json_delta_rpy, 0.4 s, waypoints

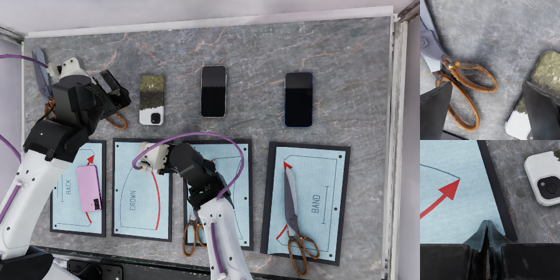R 404 64 25, 24 88 -40, 96 -27 -1, 0. L 556 203 64, 58 26 -77, 39 -92 -1, 82. Camera 456 -199 681, -3 19 -98, 1 -98 -19

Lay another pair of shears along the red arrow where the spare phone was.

{"right": {"position": {"x": -1.0, "y": -1.7, "z": -4.8}, "rotation": {"roll": -1.1, "pitch": 0.6, "yaw": -0.3}}, "left": {"position": {"x": 6.1, "y": 62.1, "z": 18.0}, "rotation": {"roll": 0.5, "pitch": -3.5, "yaw": 14.4}, "grip": 0.87}}
